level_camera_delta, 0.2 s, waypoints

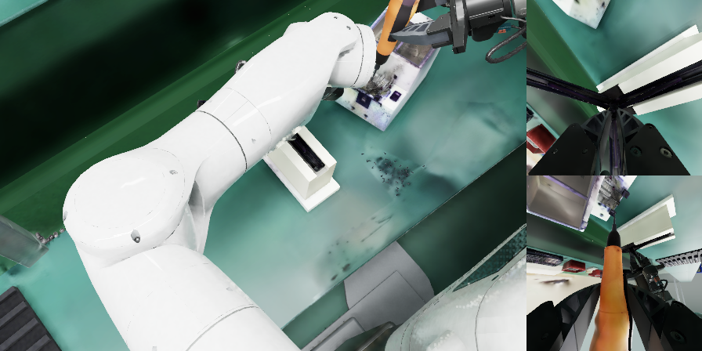R 203 585 501, -86 51 8, -9 1 -100, 35. L 17 728 435, -23 93 27, 4 29 -96, 12. Camera 860, 0 92 39, 100 0 0

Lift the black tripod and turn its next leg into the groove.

R500500500500500500465 L503500500499501499488
